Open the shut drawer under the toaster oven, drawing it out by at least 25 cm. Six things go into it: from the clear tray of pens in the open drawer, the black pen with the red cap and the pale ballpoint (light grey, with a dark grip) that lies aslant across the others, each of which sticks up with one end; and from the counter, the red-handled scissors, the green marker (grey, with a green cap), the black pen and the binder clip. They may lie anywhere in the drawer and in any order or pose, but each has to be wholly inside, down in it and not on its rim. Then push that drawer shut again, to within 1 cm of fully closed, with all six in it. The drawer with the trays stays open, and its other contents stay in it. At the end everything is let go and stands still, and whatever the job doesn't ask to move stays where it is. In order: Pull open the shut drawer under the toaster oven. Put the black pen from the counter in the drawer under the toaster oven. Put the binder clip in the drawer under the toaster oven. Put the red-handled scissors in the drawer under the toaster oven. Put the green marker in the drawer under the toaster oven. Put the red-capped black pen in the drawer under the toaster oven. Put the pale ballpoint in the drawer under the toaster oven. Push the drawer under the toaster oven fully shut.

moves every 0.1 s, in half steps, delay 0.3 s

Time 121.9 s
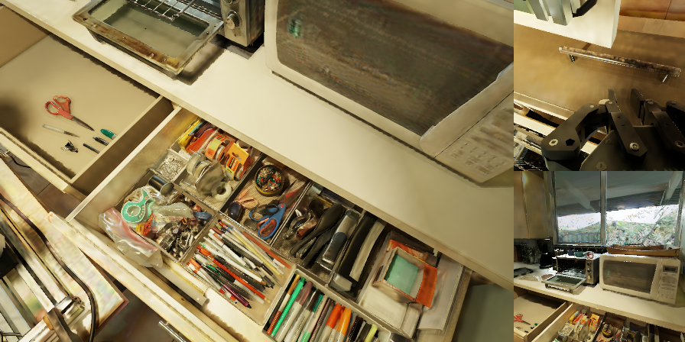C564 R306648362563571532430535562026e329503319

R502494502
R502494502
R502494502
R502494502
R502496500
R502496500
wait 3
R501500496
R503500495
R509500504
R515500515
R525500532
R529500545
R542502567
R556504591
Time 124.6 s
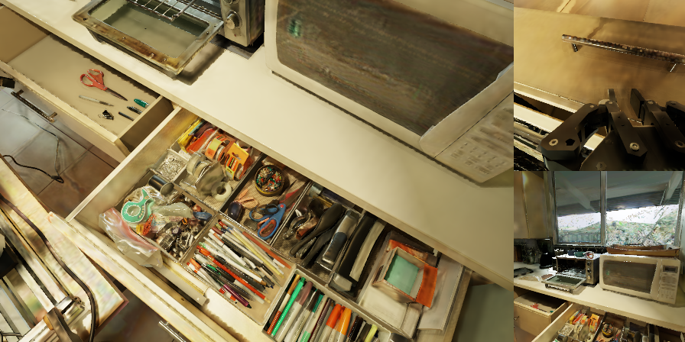C564 R333645399564570533430535561026e340504325

R575522632
R569522623
R554524601
R542524581
R528526560
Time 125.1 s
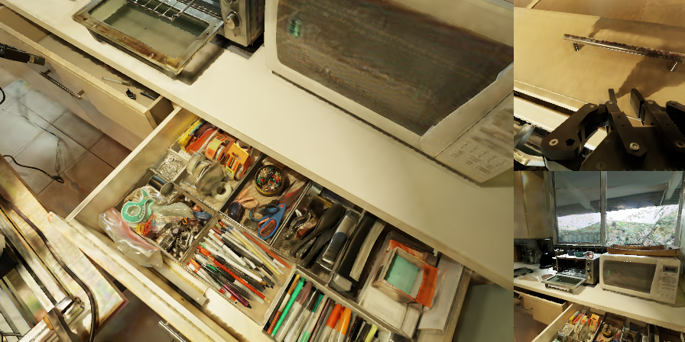C564 R346645419564570532430536562026e346509332

R517528546
R508530531
R504530522
R503530518
R503528518
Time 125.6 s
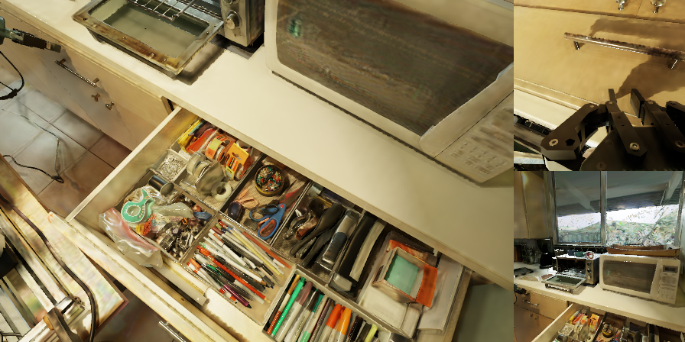C564 R352644429565569532430536562026e348512335

R503528518
R503528518
R505526515
R507520513
R506510511
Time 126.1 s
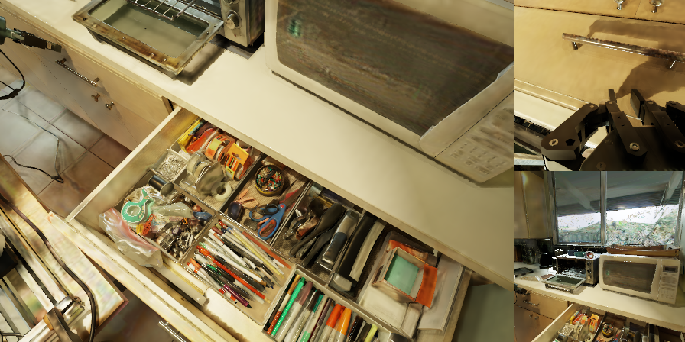C564 R352645429564570532430536562026e348513336

R503502507
hold
R500494500
R500494500
R500494500
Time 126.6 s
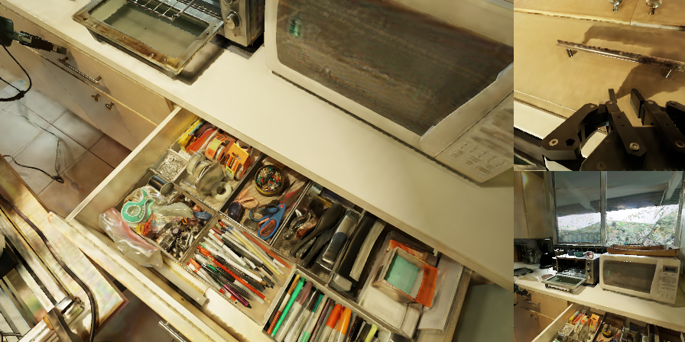C564 R353648431563571532429535562026e349515338

R487482494
R475468489
R455444476
R437420461
R441418450
R452422444
R475444444497502494500
R490464447497502494500
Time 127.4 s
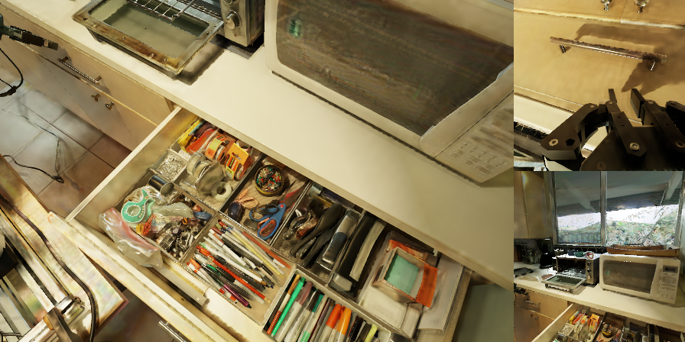C564 R345642433561572534428532561026e348513336

R501478451495504495500
R503484455495504495500
R502486457495504495500
R502486459497504494500
R499484464497502494500
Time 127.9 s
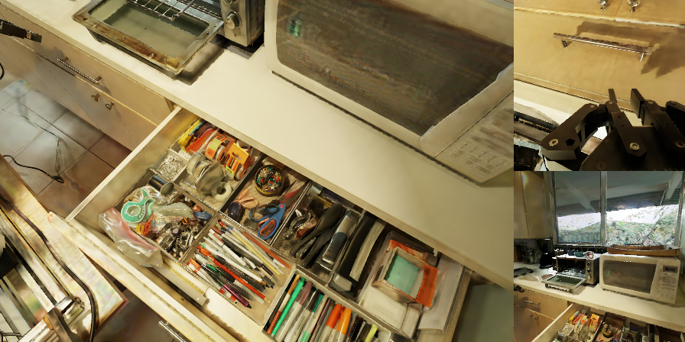C564 R341637431561572534428532561026e347510332

R497486474
R499490486
R501496496
R504502501
R503504506
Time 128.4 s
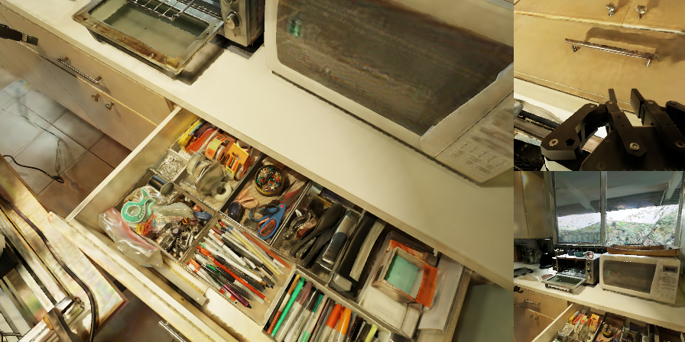C564 R341635425563571532429535561026e346508330

R501506506
R499506506
R497506505
R495504505
R495504505
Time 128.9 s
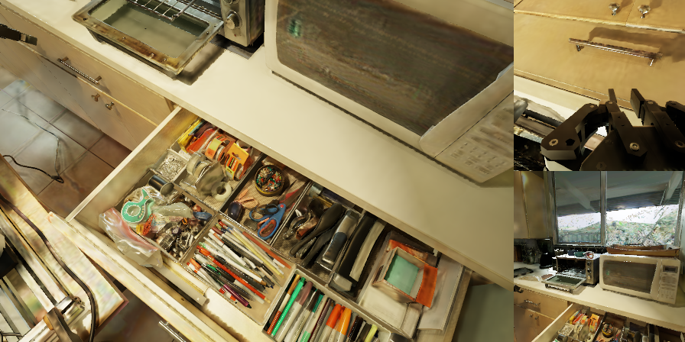C564 R342635425563571532429536561026e346507330

R495504505
R497504507
R497504507
R497504507
R497504507
R499504504
R498504502
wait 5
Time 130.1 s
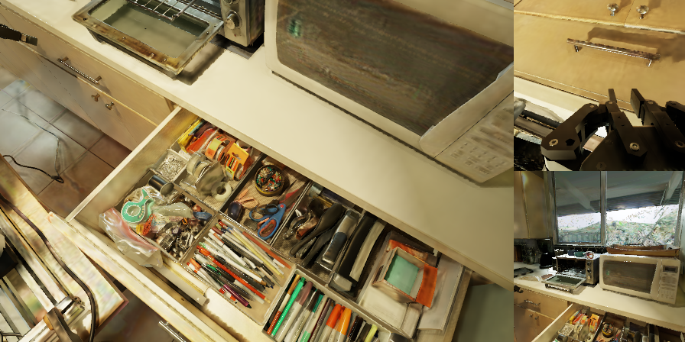C564 R341635425563571532429535561026e346508330

hold
hold
hold
hold
hold
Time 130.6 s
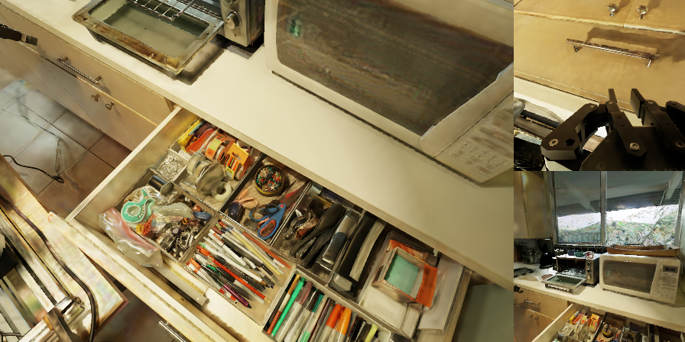C564 R341635426563571532429535561026e346508330

hold
hold
hold
hold
hold
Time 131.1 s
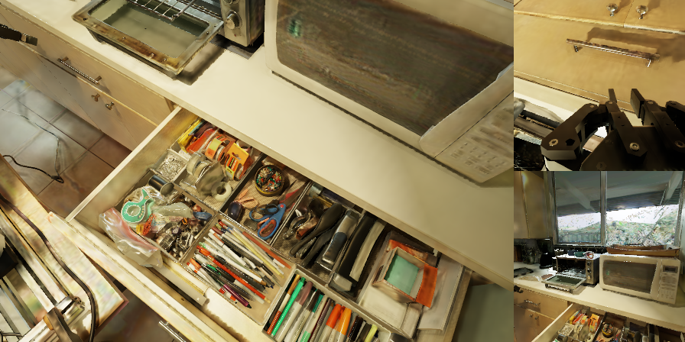C564 R341635426563571532429535561026e346508330

done
